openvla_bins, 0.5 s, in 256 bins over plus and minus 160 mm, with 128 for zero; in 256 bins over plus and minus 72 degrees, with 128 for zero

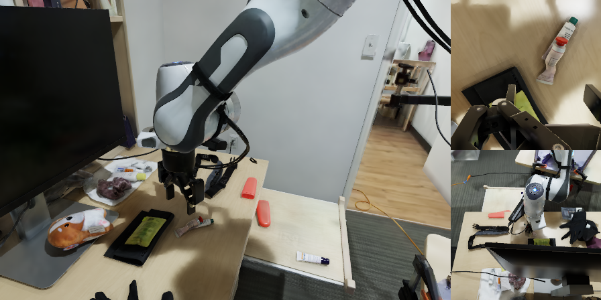R -113 137 690, -4 89 45, 73 33 -60, 76. Camera 526, 5 -89 -46

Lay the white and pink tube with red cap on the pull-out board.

140 127 132 128 138 133 223
